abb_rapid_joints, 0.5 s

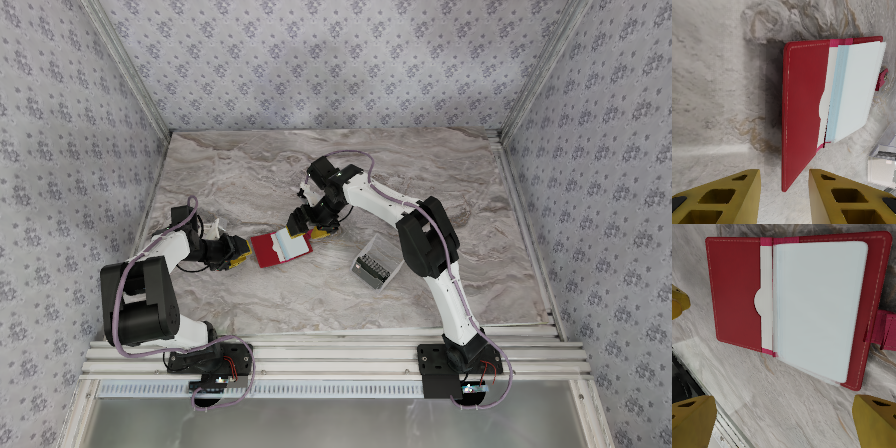R joints 40 129 106 -53 -36 21, 307 86 76, -23 58 -78, 33 -71 -62, 70. L joints 10 83 38 -34 42 -18, 260 242 50, 27 -62 -73, 32 -66 68, 22. Camera -167 -1 955, 50 0 -87, 0 -100 0
T_ROB_R: MoveAbsJ [40.0,129.0,106.2,-53.3,-36.2,20.6], vmax, fine, tool0;
T_ROB_R: g_MoveTo 69.6;
T_ROB_L: MoveAbsJ [10.2,83.2,38.3,-33.9,42.4,-17.9], vmax, fine, tool0;
T_ROB_L: g_MoveTo 22.3;

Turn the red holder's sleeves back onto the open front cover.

T_ROB_R: MoveAbsJ [39.9,128.9,105.7,-53.9,-36.3,20.5], vmax, fine, tool0;
T_ROB_L: MoveAbsJ [8.6,85.0,40.3,-32.0,42.5,-19.2], vmax, fine, tool0;
T_ROB_L: g_MoveTo 22.0;
